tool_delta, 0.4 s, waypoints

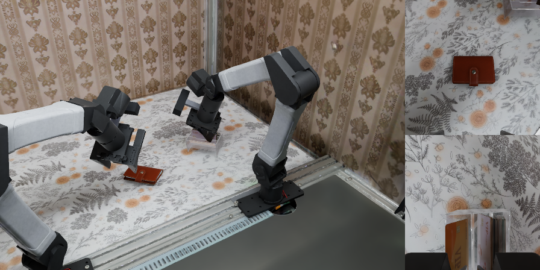R 28 695 1041, -26 91 33, 25 -27 93, 13. L -215 631 801, 15 81 57, 97 0 -26, 74. Camera 762, 0 55 84, 100 0 0

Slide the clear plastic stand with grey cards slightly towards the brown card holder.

R502500486501499500501 L500500500500500500501
